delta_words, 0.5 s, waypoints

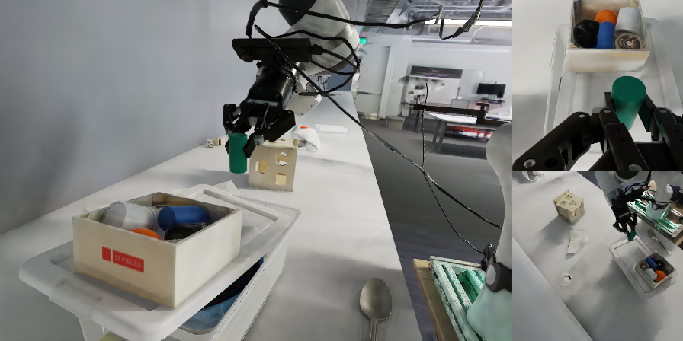R -18 117 511, -34 57 -75, -91 1 42, 29. Camera 341, 2 29 96, 100 -7 0

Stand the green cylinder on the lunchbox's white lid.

R left 20 down 49 near 20 tipnear 4 cw 1 tipleft 3 close 29
